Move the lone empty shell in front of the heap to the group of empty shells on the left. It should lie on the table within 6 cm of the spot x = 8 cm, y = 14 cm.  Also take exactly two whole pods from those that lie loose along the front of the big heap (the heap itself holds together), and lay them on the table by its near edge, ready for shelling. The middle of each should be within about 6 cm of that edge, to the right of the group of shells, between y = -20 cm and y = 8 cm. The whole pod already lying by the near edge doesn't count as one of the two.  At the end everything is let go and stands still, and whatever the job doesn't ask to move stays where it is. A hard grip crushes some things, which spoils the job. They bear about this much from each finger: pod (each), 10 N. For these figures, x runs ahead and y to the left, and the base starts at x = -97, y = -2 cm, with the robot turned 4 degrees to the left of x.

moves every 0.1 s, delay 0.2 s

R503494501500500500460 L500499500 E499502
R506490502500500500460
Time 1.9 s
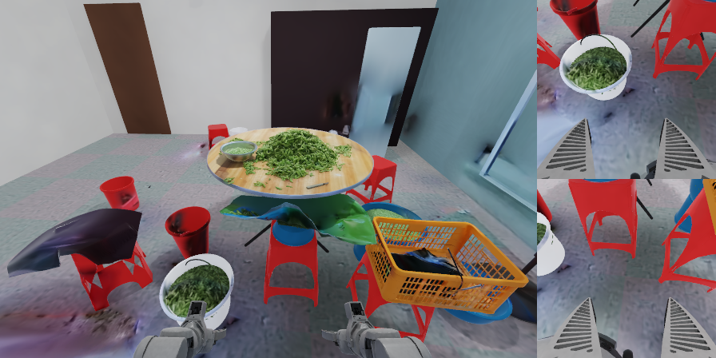C529 R561712350499587550600500502119e551606232 L442711351497586550600504500119e435606232 E500530

R508488502500500500460
R506491501500500500460
R506491501500500500460
R506489501500500501483
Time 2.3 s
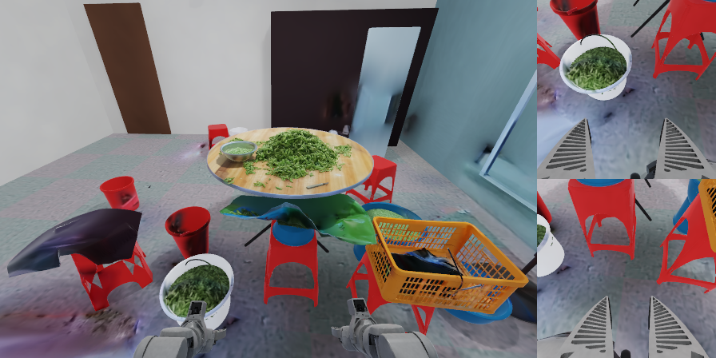C529 R563708351500587550600500502041e552607232 L442711351497586550600504500119e435606232 E500530

R507488501
R505492500
R504492500
R505489501
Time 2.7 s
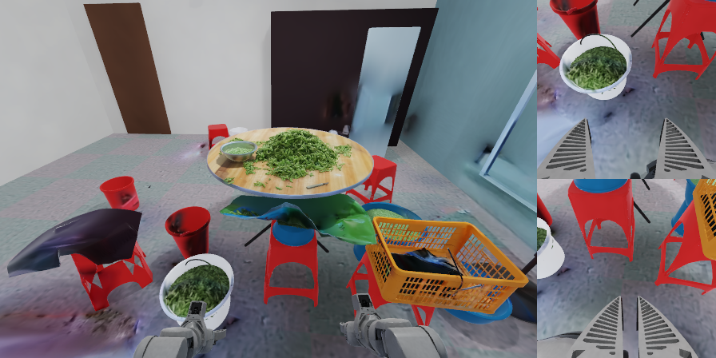C529 R566704352499587550600500502024e554607232 L442711350497587550600504500119e435606232 E500530

R506487502
R504491501
R504490503499500500500
R505488503498499500500
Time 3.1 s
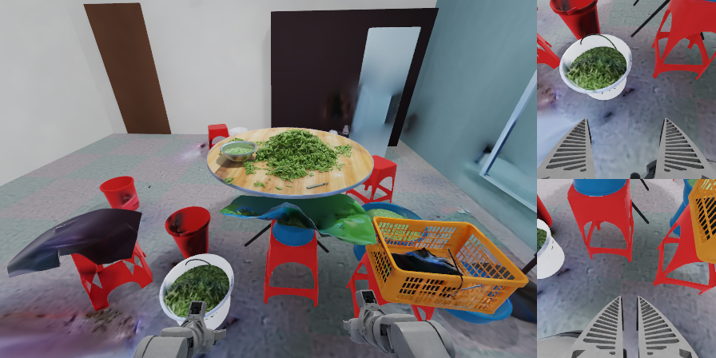C529 R568700352499587550600500502024e556607233 L442711351497587550600504500119e435606232 E500530

R506485505
R505489504499499500500
R504490503498499500500
R505487503497499500500
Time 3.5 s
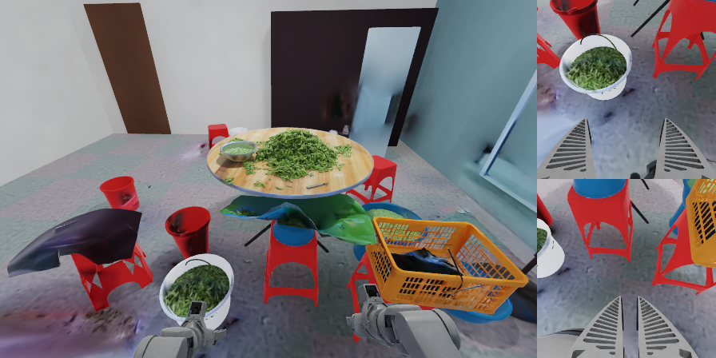C529 R570696353499588548600500503024e558607235 L442711351497586550600504500119e435606232 E500530

R505485505497499500500
R504489505
R504488505498499500500
R504488503500498500500
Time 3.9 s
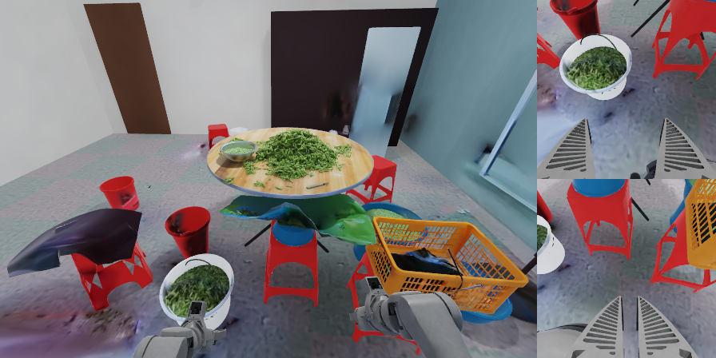C529 R572692354499590544600499504024e561608239 L442711351497586550600504500119e435606232 E500530

R504490503498499499500
R503491502496499499500e557493516
R502492501495499500500e560492518
R513487500494499497500e565488523
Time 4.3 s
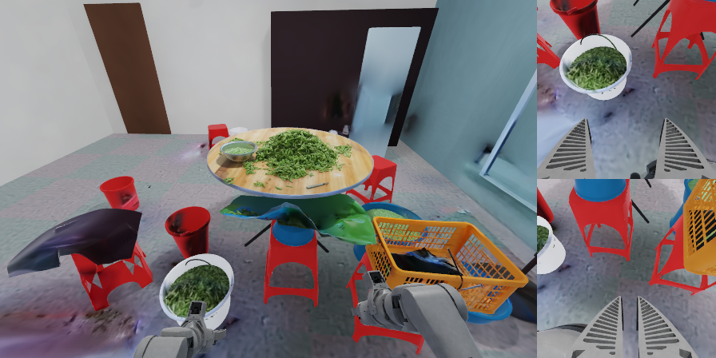C529 R571689355496590544600501506024e567607242 L442711351497586550600504500119e435606232 E500530

R517483500494499496500e560486525
R519480502494498496500e553484526
R519483504496499497500e539486521
R519484507498500497500e528488518
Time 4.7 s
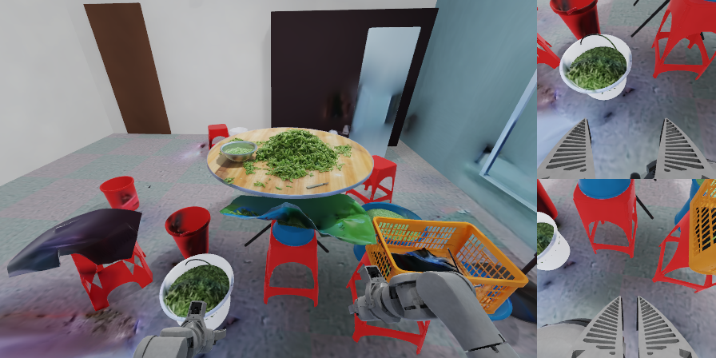C529 R571685355496592538600501508024e581605248 L442711351497586550600504500119e435606232 E500530

R512485506498499498500
R508485506497498499500
R506489504498499499500
R509488506498499498500
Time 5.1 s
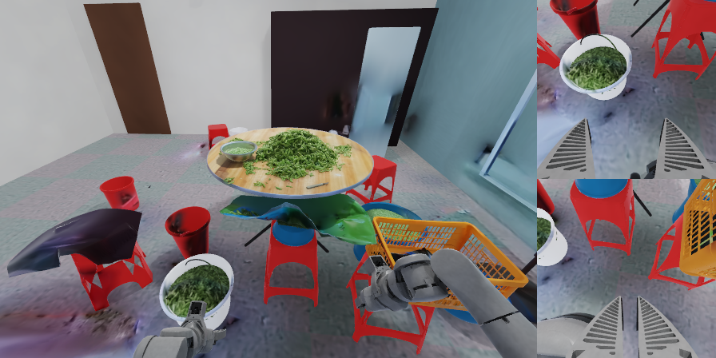C529 R575679356496594534599500510024e591600255 L442711351497586550600504500119e435606232 E500530

R505488504497498499500e518486517
R510485507497499498500
R509488507
R505489505499499499500e515487511
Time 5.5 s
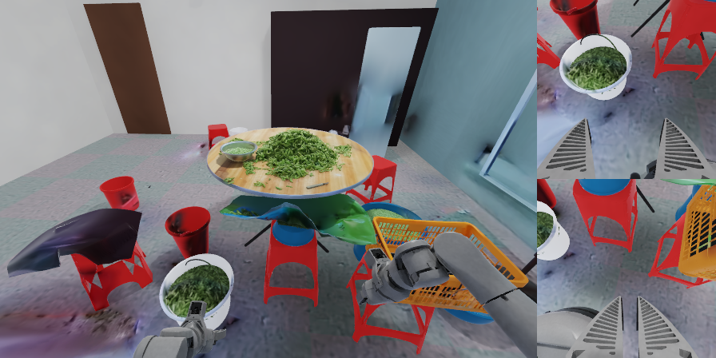C529 R577675357497595530599499512024e597596261 L442711350497586550600504500119e435606232 E500530

R503489502497498500500e518484513
R511483509498499498500
R508487508
R504488505498499499500e514484513
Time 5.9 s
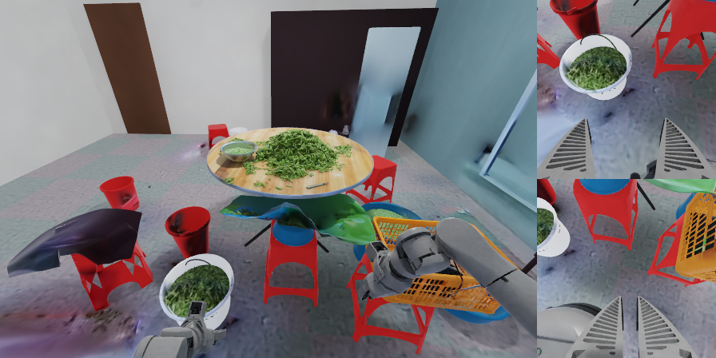C529 R578670359497596527599499514024e602591266 L442711350497586550600504500119e435606232 E500530

R503488503496499500500e517479516
R512481512498500498500
R508486509
R504487506499499499500e511483511
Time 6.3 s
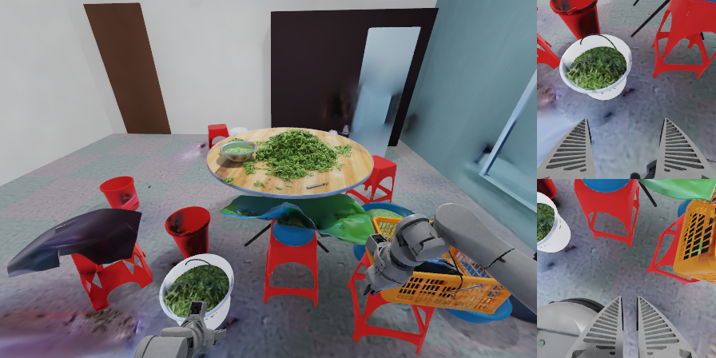C529 R579666360498597522599499515024e606585272 L442711350497586550600504500119e435606232 E500530

R503487504497499500500e513479514
R508480511499500499500
R505485509
R504487508499500500500
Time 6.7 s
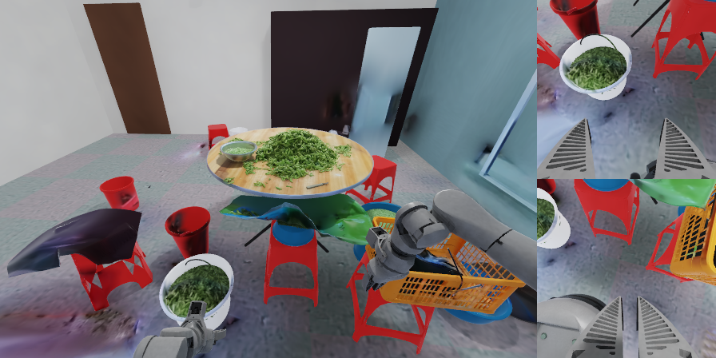C529 R579661360498598518598499518024e609579277 L442711350497586550600504500119e435606232 E500530

R502487506497499500500e506481516
R504483509498499499500e506478517
R505482512500500500500
R504484510499500500500
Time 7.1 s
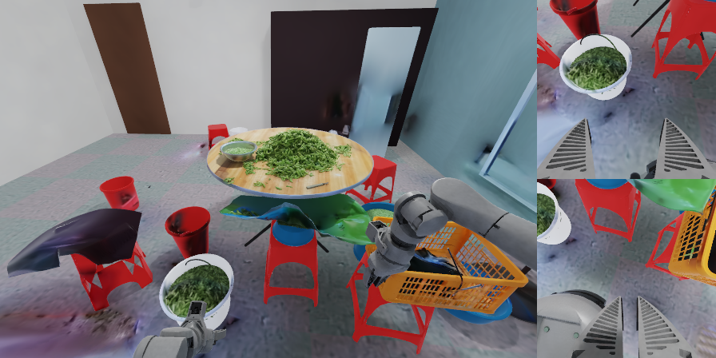C529 R580658361498599515598499519024e611574282 L442711350497586550600504500119e435606232 E500530

R501486504497498499500
R502482508498498499500e502479516
R503484509
R502484509499500500500
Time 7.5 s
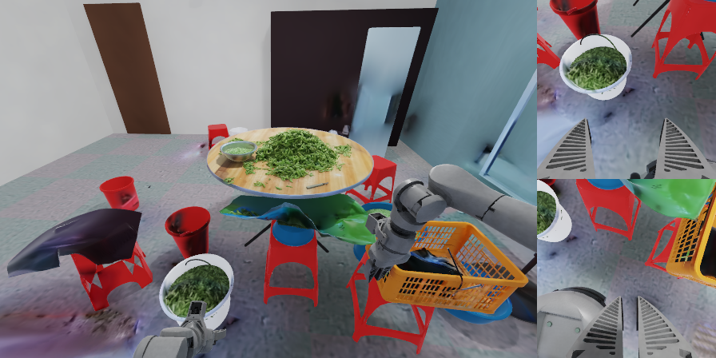C529 R581653363499599511598499521024e611567288 L442711350497586550600504500119e435606232 E500530

R501486504497499500500
R501482509498498500500
R501487507e502478512
R501483510499499500500
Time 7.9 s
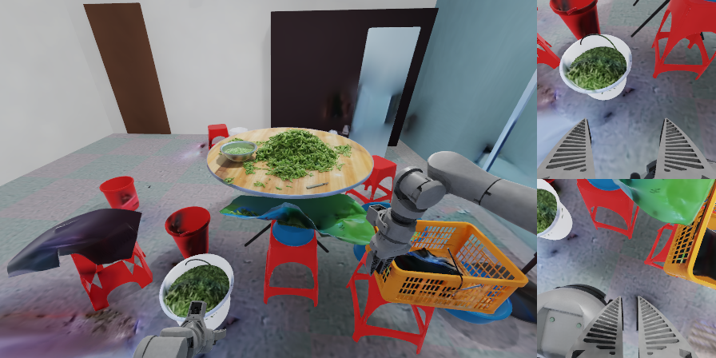C529 R581648364499600507597500523024e611561292 L442711350497586550600504500119e435606232 E500530

R503482510499499499500
R500478512499499500500
R498483509
R499481512500499500500
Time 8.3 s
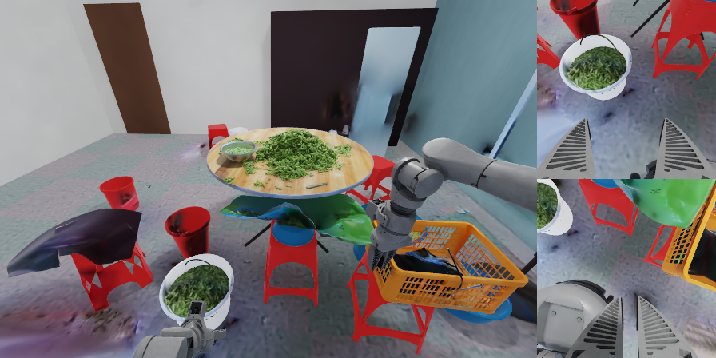C529 R582644365499600503597500524024e611552297 L442711350497586550600504500119e435606232 E500530

R499485506497498499500e495467515
R500478512498498499500
R499478517
R499488511
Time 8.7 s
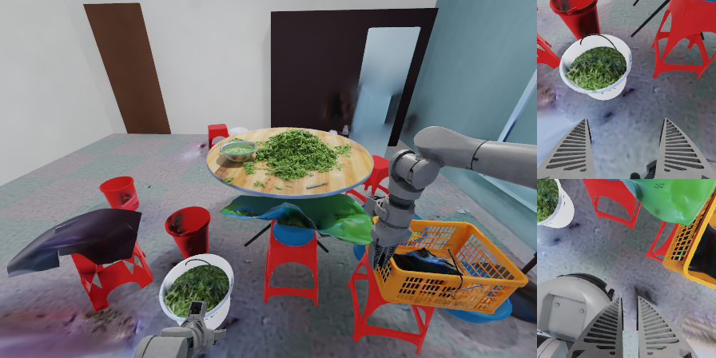C529 R582640366500600498596501526024e610543302 L442711351497586550600504500119e435606232 E500530

R501497502
hold
hold
B505497505
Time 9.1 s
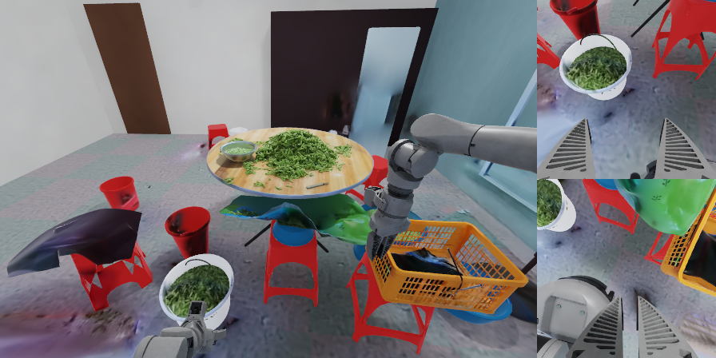C529 R581637369500600500596500526024e609539305 L442711351497586550600504500119e435606232 E500530

B509495510
B513493514
B517491516
B519489516
B519489516
B519488516
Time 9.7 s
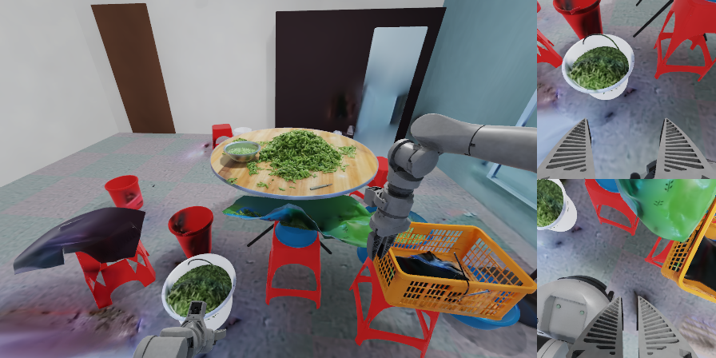C530 R584640370500600500596500528024e612542305 L444715350496586550600504501119e439610232 E500530

B519488516
B519488516
B520488515
B520488515
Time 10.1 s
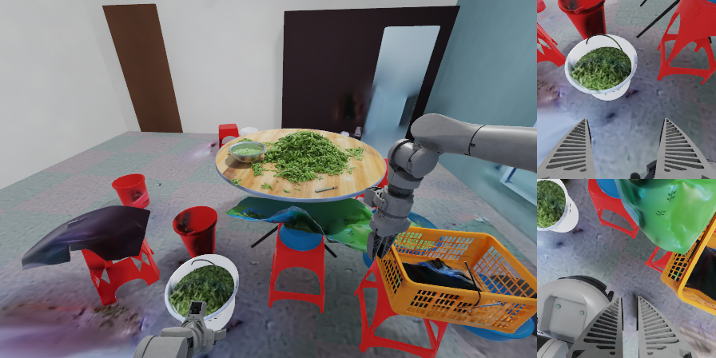C530 R582641370500600500596500528024e611543306 L443715349496586550600504502119e438610231 E500530

B520488516
B520488516
B520488516
B519488516
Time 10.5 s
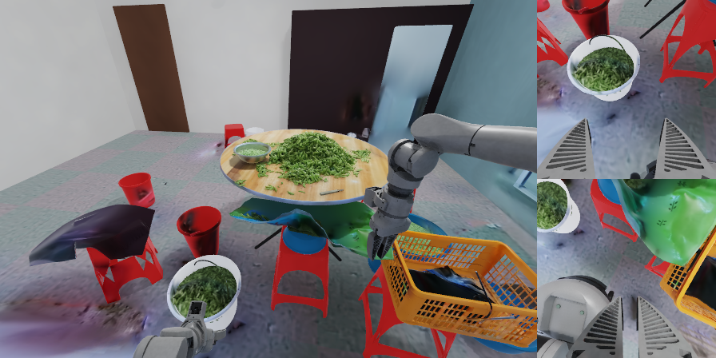C530 R581636369500600500597500526024e608538304 L441710351497586550600504499119e434605233 E500530

B519488516
B519488515
B519488516
B519488516
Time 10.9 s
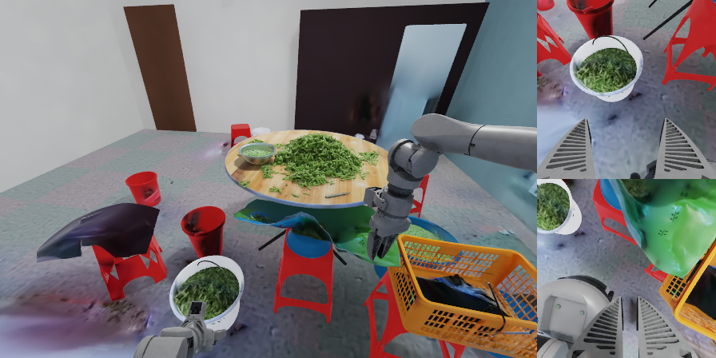C530 R582642368500600500596500528024e610544304 L443716348496586550600504501119e437612230 E500530

B520488516
B520488516
B520488515
B519488515
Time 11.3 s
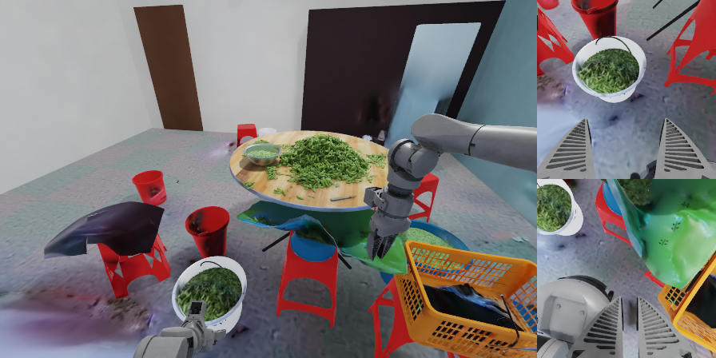C530 R583638370500600500596500527024e610540306 L443712351496586550600504501119e437608233 E500530

B519488515
B519488516
B519488516
B519488516
